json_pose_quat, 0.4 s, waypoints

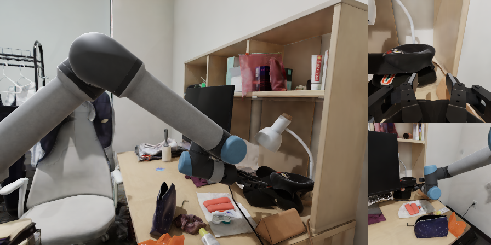R 833 -82 133, 87 -42 -27, -43 -90 0, 47. Camera 223 -489 431, 55 82 -12, 83 -55 3
{"arm": {"position": [0.833, -0.082, 0.133], "rotation": [0.136, 0.777, -0.177, 0.589], "gripper": 0.047}}

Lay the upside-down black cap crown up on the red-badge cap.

{"arm": {"position": [0.831, -0.082, 0.135], "rotation": [0.135, 0.777, -0.177, 0.589]}}
